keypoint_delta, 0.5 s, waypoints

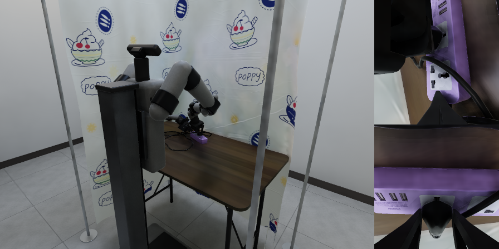R 85 581 1422, 32 94 15, -48 2 88, 33. L 36 586 1484, 77 58 -27, -64 70 -33, 0. Camera 628, 0 34 94, 100 0 0

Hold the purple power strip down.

R502494500507500487493500513 L500502498495504499496504499
